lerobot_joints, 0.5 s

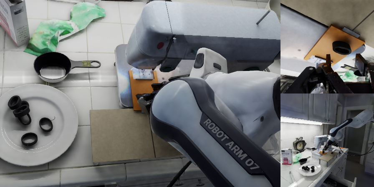R joints -13 27 10 -106 34 155 -65, 739 -11 112, 44 30 -85, -55 84 1, 48. Camera 457 198 709, 41 -27 -87, -12 -96 25
{"j1.pos": -12.6, "j2.pos": 26.7, "j3.pos": 10.0, "j4.pos": -106.2, "j5.pos": 34.0, "j6.pos": 154.7, "j7.pos": -65.1, "grip.pos": 54}

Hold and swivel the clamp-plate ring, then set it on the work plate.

{"j1.pos": -12.9, "j2.pos": 28.0, "j3.pos": 10.4, "j4.pos": -106.5, "j5.pos": 35.1, "j6.pos": 156.0, "j7.pos": -67.0, "grip.pos": 54}
